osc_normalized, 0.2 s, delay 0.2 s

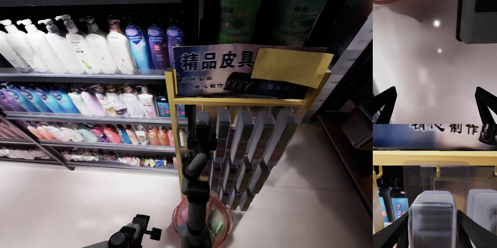R 676 -81 1014, 100 5 6, 5 -100 0, 49. L 349 172 559, 0 -1 -100, -100 3 0, 90. Base. Camera 268 -93 1511, 63 11 -77, 13 -99 -4

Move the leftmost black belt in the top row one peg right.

[0.010, -0.002, -0.004, -0.001, 0.000, -0.003, 0.03, 0.000, 0.000, 0.000, 0.000, 0.000, 0.000, -0.99, 0.000, 0.000, 0.000]
